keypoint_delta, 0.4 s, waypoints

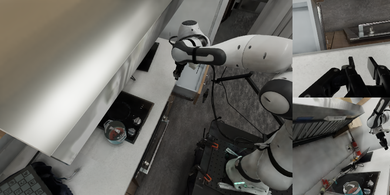R 199 730 658, 1 100 -6, -52 -4 -85, 29. Camera 1065, 0 83 56, 100 0 0

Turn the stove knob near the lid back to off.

R411494409470497528518503505
